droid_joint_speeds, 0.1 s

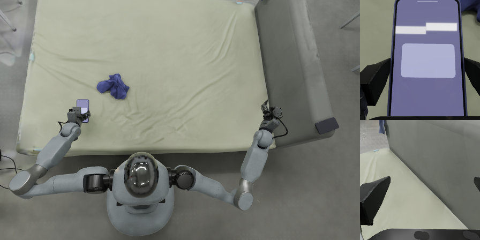R joints -129 24 115 92 84 -32 11, 421 -824 531, 79 -54 -29, -56 -83 0, 98. L joints 72 -10 -17 -114 -91 24 -30, 478 404 167, 66 0 -75, 3 -100 3, 83. Camera -7 1 1723, 26 -17 -95, -4 -98 17

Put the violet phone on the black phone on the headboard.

[-0.11, 0.06, 0.01, 0.23, -0.11, -0.02, -0.63, 0.00, -0.17, 0.02, 0.04, -0.21, 0.34, 0.20, 0.46, 0.38]
